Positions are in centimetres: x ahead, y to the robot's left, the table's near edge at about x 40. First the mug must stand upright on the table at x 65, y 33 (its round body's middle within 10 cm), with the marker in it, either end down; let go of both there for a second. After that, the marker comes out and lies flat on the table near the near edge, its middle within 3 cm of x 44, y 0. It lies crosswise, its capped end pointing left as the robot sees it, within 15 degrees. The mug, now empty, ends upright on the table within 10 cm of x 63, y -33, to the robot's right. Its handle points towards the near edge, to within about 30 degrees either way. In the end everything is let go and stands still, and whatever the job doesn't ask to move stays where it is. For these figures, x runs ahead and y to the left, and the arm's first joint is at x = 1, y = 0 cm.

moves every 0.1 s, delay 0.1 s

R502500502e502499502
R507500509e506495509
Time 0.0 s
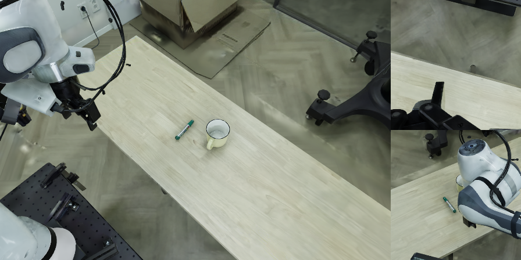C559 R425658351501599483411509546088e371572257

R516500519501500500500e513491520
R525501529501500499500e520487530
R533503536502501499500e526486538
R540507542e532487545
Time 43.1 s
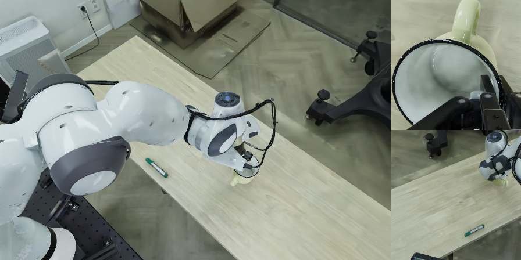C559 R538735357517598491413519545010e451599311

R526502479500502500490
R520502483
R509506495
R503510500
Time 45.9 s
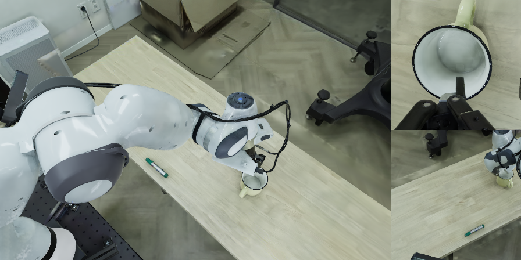C559 R544726352517598490414519548060e450597308

R496488501501500500524
R498497500501500501514
hold
hold
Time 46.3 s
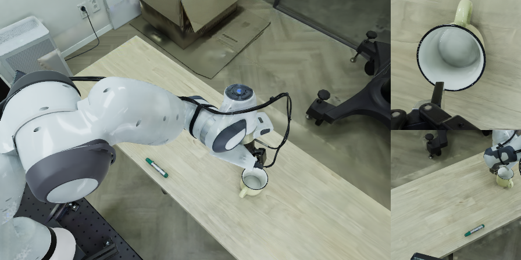C559 R543720352516598491414519548088e447592306

hold
hold
hold
hold
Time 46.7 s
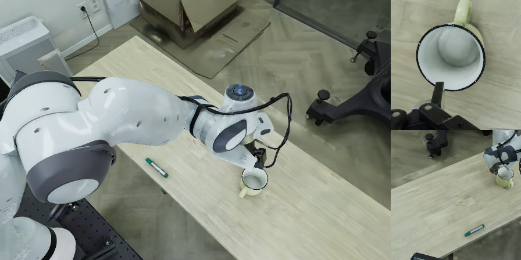C559 R543720352516598491414518548088e447593306

hold
hold
hold
hold
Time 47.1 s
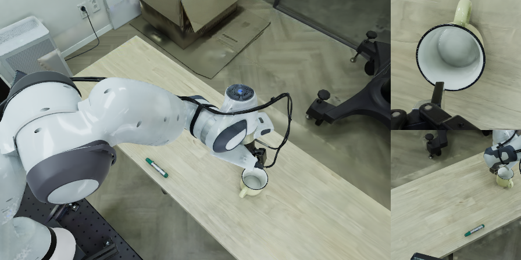C559 R543720352516598491414518548088e447593306

hold
hold
hold
hold
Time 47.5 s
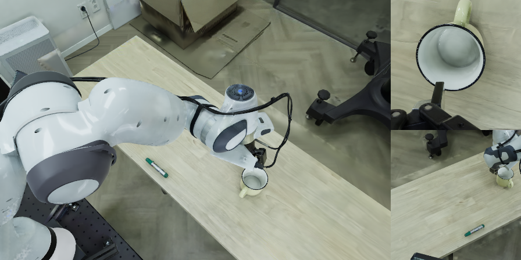C559 R543720352516598491414518548088e447593306

done
